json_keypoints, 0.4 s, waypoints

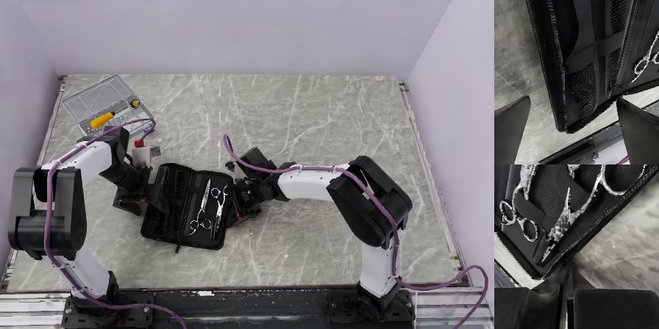R 219 29 15, 0 61 -79, 34 -74 -57, 0. L 246 229 42, 1 -42 -91, -15 -90 42, 88. Camera -167 25 960, 51 -4 -86, -2 -100 4
{"right": {"points": [219.6, -44.1, 109.8, 215.7, 36.3, 20.3, 222.6, 21.4, 8.9]}, "left": {"points": [245.1, 280.1, 150.7, 238.0, 180.7, 64.8, 254.2, 277.6, 19.5]}}

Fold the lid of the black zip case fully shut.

{"right": {"points": [218.2, -45.0, 108.7, 214.5, 34.5, 18.3, 221.3, 19.4, 7.0]}, "left": {"points": [242.8, 265.3, 151.8, 234.7, 159.6, 73.9, 252.5, 252.1, 21.3]}}
